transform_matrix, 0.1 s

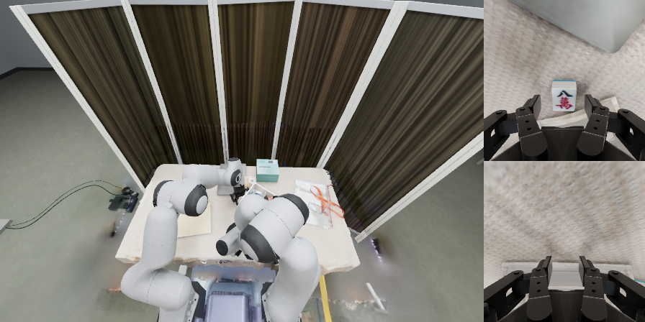R 319 -96 29, 51 -39 -76, 60 80 -1, 34. L 522 -52 39, -33 -15 -93, 43 -90 -1, 55. Camera -118 -63 1147, 68 1 -74, 1 -100 0
right matrix: -0.615 0.600 0.512 0.319 0.453 0.800 -0.392 -0.096 -0.645 -0.009 -0.764 0.029; gripper: 0.034
left matrix: 0.839 0.434 -0.329 0.522 0.407 -0.901 -0.150 -0.052 -0.361 -0.008 -0.932 0.039; gripper: 0.055

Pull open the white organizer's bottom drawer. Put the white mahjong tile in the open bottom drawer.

right matrix: -0.586 0.613 0.530 0.336 0.458 0.790 -0.408 -0.106 -0.668 0.004 -0.744 0.024
left matrix: 0.843 0.442 -0.306 0.520 0.414 -0.897 -0.157 -0.056 -0.344 0.006 -0.939 0.025
